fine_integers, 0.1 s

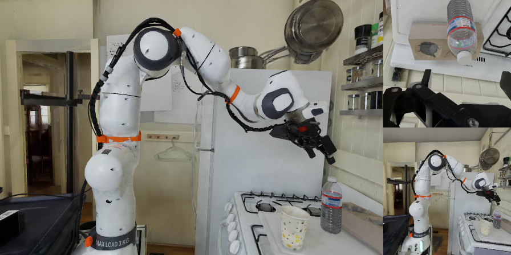R 690 -20 331, 53 -6 -84, 11 99 -1, 87. Camera 90 -614 476, 20 98 -7, 98 -20 4
68961,-2050,33103,1343,25712,-481,8677

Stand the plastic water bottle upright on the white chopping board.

69016,-1755,33290,1261,25812,-430,8629
